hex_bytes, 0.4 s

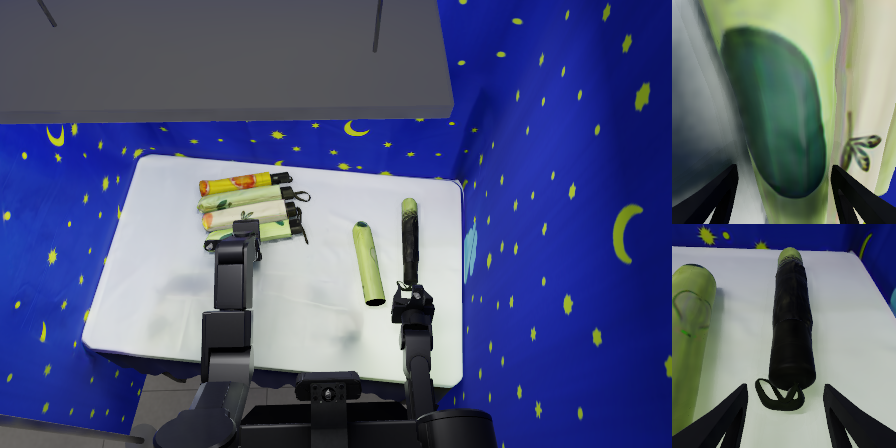R 212 1243 421, 3 41 91, 100 0 -4, 53. L -219 1250 571, -7 83 55, -7 -55 83, 65. Camera 1287, 1 90 44, 100 -1 0

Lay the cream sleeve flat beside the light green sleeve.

82766464F8C37EE7C176B7EE78C7E08008008005AE
